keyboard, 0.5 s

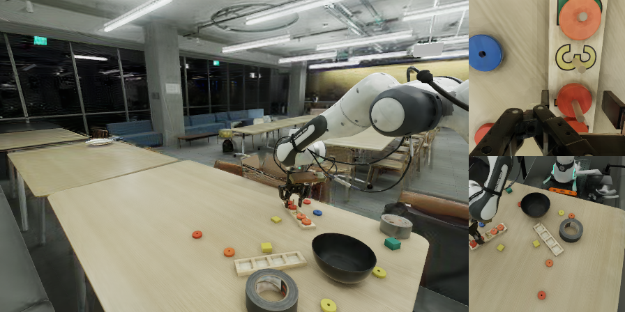R 254 480 914, -1 100 -1, -98 -1 -17, 56. Camera 508, 0 26 96, 100 1 0

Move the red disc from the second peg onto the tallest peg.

> f1 x1
